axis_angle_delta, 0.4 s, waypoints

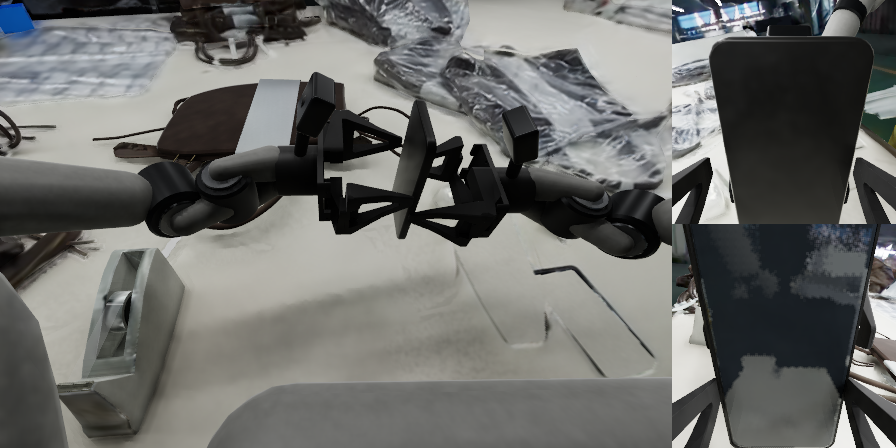R 375 -44 192, 0 100 0, 98 0 19, 78. L 373 -19 224, 1 -100 0, -98 -1 -18, 89. Base. Camera 62 59 452, 70 -2 -71, -2 -100 1

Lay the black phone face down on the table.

right position: 0.0 0.0 0.0; rotation: -0.11 0.95 -0.28 0.1; gripper: 6.0
left position: 0.0 -1.0 0.0; rotation: -0.32 0.41 -0.85 0.2; gripper: 9.0
base: 0.0 0.0 0.0
